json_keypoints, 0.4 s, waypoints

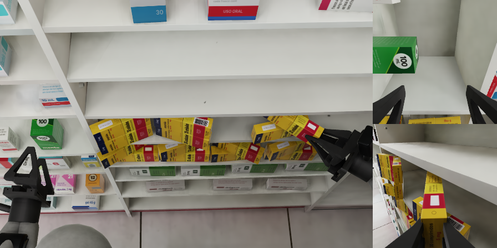R 361 -196 -55, 60 80 -1, 80 -60 -1, 16. L 341 368 -89, 100 -9 1, -1 1 100, 70. Camera 16 70 810, 40 -1 -92, -3 -100 0
{"right": {"points": [289.5, -292.2, -54.0, 346.4, -185.0, -54.5, 375.6, -206.7, -54.7]}, "left": {"points": [221.4, 379.0, -90.3, 340.5, 368.4, -44.5, 341.2, 367.8, -134.1]}}

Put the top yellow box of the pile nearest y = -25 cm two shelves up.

{"right": {"points": [239.2, -312.7, -48.7, 298.6, -207.4, -48.7, 322.8, -225.3, -48.8]}, "left": {"points": [221.1, 382.2, -89.4, 340.5, 371.6, -44.7, 340.7, 371.5, -133.7]}}
